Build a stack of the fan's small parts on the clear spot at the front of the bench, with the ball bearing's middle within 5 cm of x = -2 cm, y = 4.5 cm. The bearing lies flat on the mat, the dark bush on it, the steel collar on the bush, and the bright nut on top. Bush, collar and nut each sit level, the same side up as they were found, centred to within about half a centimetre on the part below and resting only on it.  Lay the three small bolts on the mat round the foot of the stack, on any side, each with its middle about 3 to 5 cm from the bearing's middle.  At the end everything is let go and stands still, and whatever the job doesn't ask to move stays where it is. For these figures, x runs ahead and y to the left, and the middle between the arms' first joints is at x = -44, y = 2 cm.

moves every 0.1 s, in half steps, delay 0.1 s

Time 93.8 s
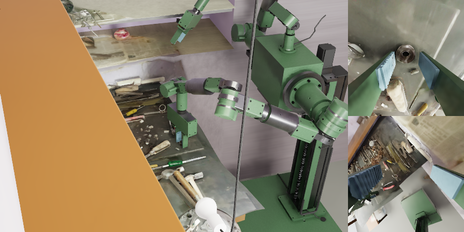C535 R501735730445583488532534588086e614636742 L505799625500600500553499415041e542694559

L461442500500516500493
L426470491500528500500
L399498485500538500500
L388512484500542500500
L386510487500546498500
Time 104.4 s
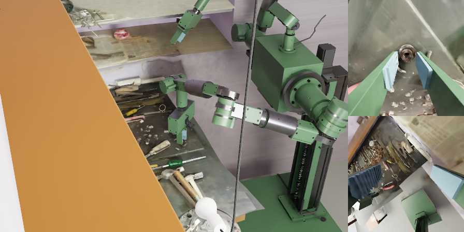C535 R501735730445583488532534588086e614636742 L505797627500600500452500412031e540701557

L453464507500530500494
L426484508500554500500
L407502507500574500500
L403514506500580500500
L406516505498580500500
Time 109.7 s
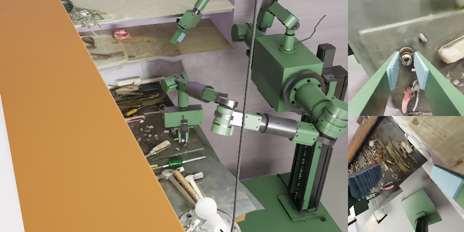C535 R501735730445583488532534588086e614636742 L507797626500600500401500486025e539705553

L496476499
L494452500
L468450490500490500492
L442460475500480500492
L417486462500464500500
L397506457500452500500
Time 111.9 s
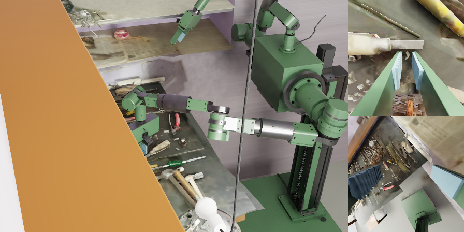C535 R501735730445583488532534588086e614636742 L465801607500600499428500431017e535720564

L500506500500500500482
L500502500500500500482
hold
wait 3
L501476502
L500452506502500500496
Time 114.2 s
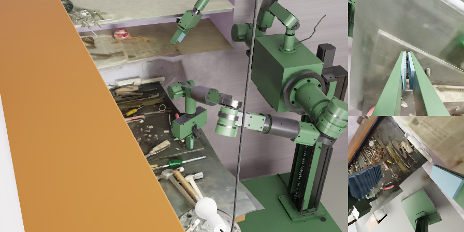C535 R501735730445583488532534588086e614636742 L514801619500600500428500431004e541702546

L500504500500500500517
L500500500500500500509
hold
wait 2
L498478501
L498456501
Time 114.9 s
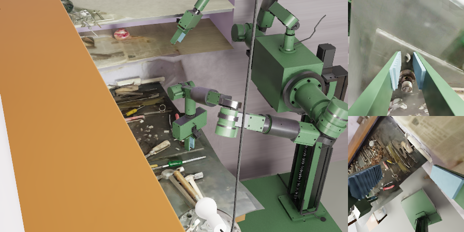C535 R501735730445583488532534588086e614636742 L514801619500600500428500431021e541702546

L486448505
L473448508
L441470512500496500500
L412494513
L397502517499496498500
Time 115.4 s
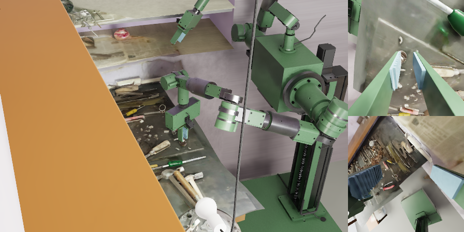C535 R501735730445583488532534588086e614636742 L504791621500600500428500430021e541699550

L392500520499494498500
L409506518
L429514513500496500500
L459526506
L484536500500500502500
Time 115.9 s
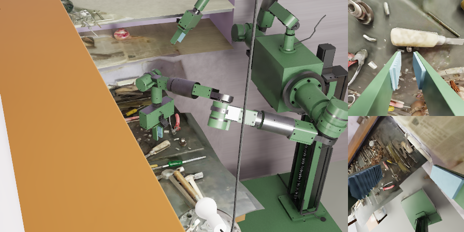C535 R501735730445583488532534588086e614636742 L480792624500600500431500427021e537709565

L497530495
L503520495
L503510497
hold
hold
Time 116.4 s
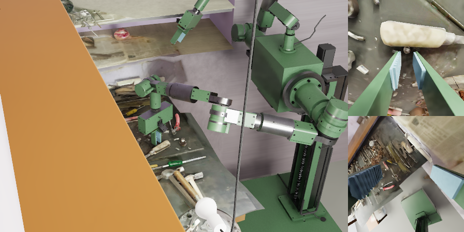C535 R501735730445583488532534588086e614636742 L479798624500600499431499428021e536713565

hold
L502508499
L503516497
L501516496
L502512499
L502506499500498498479
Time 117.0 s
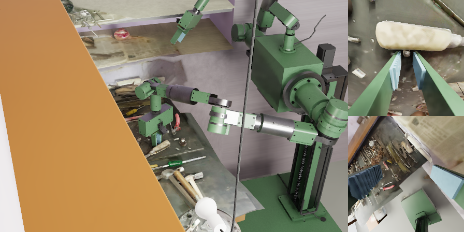C535 R501735730445583488532534588086e614636742 L480801624500600499431499428021e536714565

L500502498500498498479
L500502500500500500490
L500500500500500500490
L500500500500500500490
hold
L499484506
L497468512
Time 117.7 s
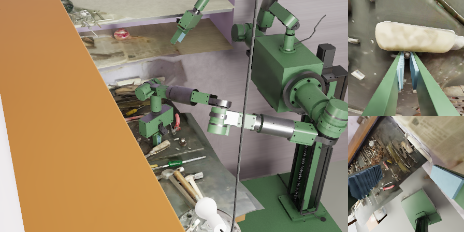C535 R501735730445583488532534588086e614636742 L480801623500600499431500427010e536713565

L498452508
L500440502
L514440502
L528444503
L559468511
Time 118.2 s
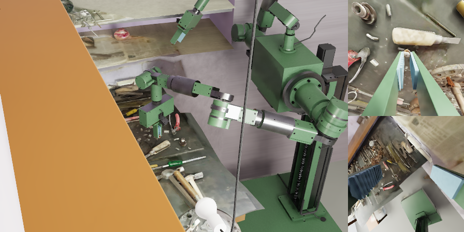C535 R501735730445583488532534588086e614636742 L481788625500600499432500427010e538707565

L584490517
L589502516
L581504514
L556518506
L531530500
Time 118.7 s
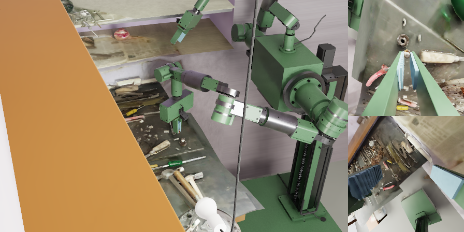C535 R501735730445583488532534588086e614636742 L502787629501600499432500427010e540699558

L513526497
L507518498
L502510499
hold
hold
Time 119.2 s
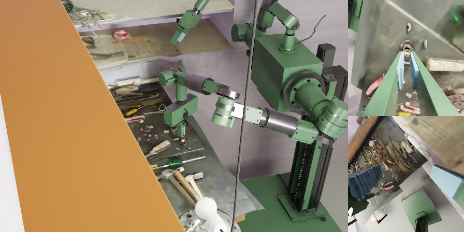C535 R501735730445583488532534588086e614636742 L505791628500600500432500427010e540700556

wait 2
L500508498
L503516497
L503514497
L500508498
L500504500500500500514
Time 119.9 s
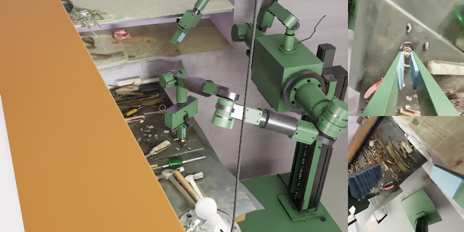C535 R501735730445583488532534588086e614636742 L505794628500600500432500427010e540701556

L500502500500500500510
hold
hold
hold
hold
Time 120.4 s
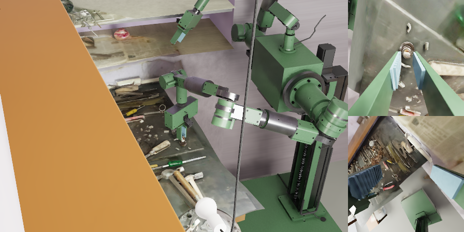C535 R501735730445583488532534588086e614636742 L505794628500600500432500427020e540700556

L498482501
L497464503
L493450511500500500539
L488444515500500500539
L488454515500500500524
L489466512
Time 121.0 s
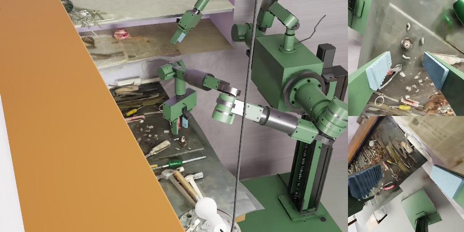C535 R501735730445583488532534588086e614636742 L504784630500600500432500427057e541697558

L494484507
L498496501
hold
hold
hold
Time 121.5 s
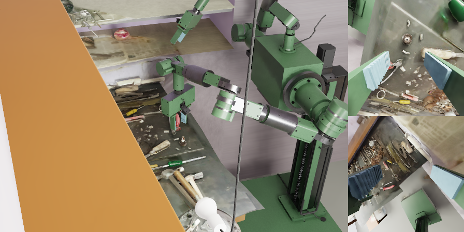C535 R501735730445583488532534588086e614636742 L502781631500600500432500427059e541696559

hold
hold
hold
hold
hold
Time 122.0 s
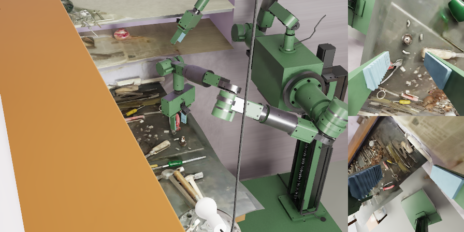C535 R501735730445583488532534588086e614636742 L502781631500600500432500427059e541696559

hold
hold
hold
hold
hold
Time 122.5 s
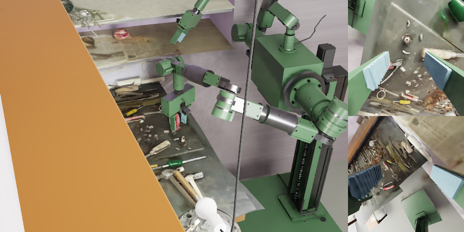C535 R501735730445583488532534588086e614636742 L502781631500600500432500427059e541696559

done
